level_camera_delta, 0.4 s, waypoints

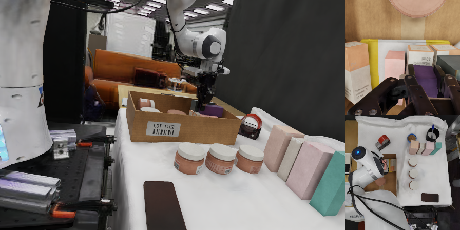R 181 231 912, 0 100 0, -28 0 96, 33. Camera 347, 6 31 95, 98 -19 0

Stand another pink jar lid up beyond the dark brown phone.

R499500498498500500511
